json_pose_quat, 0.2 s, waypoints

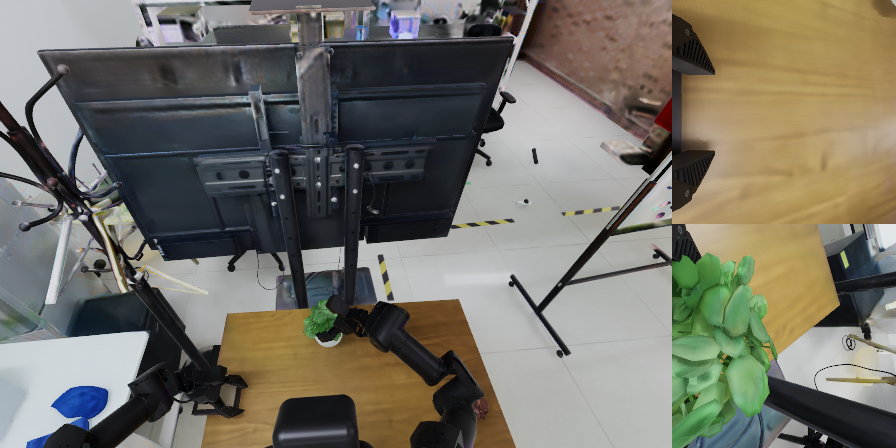R 515 -17 132, 38 59 -71, 86 -51 4, 101. L 301 275 16, -2 -59 -81, -100 3 0, 72. Camera -70 -36 1243, 70 -4 -71, -6 -100 0
{"right": {"position": [0.515, -0.017, 0.132], "rotation": [0.173, -0.799, -0.465, -0.338], "gripper": 0.101}, "left": {"position": [0.301, 0.275, 0.016], "rotation": [0.223, 0.662, -0.682, 0.217], "gripper": 0.072}}

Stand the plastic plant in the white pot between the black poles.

{"right": {"position": [0.516, -0.013, 0.122], "rotation": [0.173, -0.799, -0.466, -0.337], "gripper": 0.066}}
